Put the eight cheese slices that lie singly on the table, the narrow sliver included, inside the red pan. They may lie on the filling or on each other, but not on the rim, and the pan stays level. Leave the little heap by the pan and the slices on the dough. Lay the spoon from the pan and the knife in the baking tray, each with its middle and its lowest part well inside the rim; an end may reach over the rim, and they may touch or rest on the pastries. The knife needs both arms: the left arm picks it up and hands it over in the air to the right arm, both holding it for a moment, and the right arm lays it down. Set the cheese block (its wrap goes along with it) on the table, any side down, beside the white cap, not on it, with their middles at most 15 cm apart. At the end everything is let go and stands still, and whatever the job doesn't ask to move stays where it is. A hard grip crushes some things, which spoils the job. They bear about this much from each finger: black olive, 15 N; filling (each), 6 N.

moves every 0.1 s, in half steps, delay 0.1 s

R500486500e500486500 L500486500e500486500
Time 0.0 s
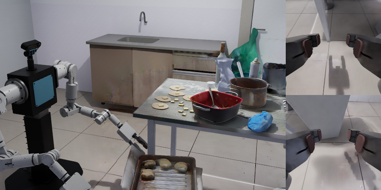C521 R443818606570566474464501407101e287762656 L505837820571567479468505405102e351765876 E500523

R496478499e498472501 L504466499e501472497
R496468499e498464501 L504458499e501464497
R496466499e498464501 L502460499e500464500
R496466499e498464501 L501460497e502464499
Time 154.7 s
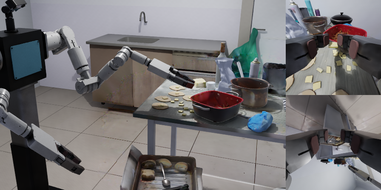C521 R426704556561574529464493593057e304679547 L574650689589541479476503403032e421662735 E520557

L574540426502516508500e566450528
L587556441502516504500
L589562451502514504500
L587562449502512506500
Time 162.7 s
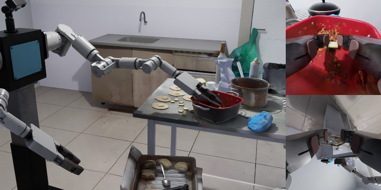C521 R426704556561574529465493593054e303679547 L606672659578549461454502411032e446631736 E520557

R500500500500500500506
hold
hold
R500502500500500500505
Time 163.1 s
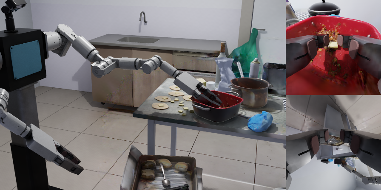C521 R426704556561574529465493593055e303679547 L606672659578549461454502411032e446631736 E520557

hold
hold
R500500500500500500505
hold
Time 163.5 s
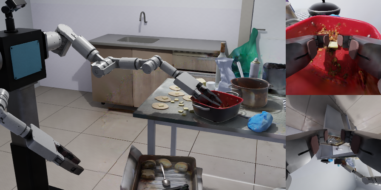C521 R426704556561574529465493593058e303679547 L606672659578549461454502411032e446631736 E520557

hold
hold
hold
hold
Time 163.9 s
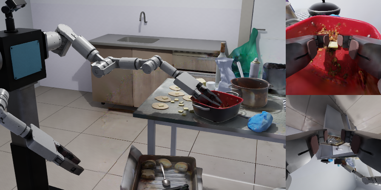C521 R426704556561574529465493593056e303679547 L606672659578549461454502411032e446631736 E520557

hold
hold
L500502500500500500516
L500502502500500500516
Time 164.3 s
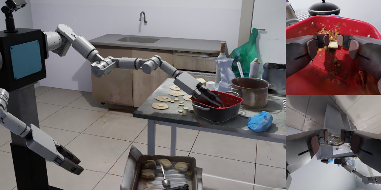C521 R426704556561574529465493593054e303679547 L606672659578549461454502411037e446631736 E520557

R500500500500500500505
L500502500500500500508
hold
R500500500500500500506
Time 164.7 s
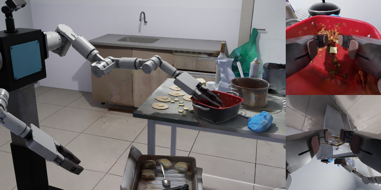C521 R426704556561574529465493593055e303679547 L606672660578549461454502411042e446631736 E520557

L500500500500500500508
hold
R500502500500500500506
hold
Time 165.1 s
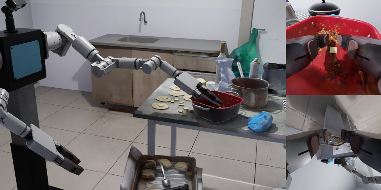C521 R426704556561574529465493593058e303679547 L606672660578549461454502411041e446631736 E520557

L500502500500500500505
R500500500500500500505
hold
L500500500500500500509
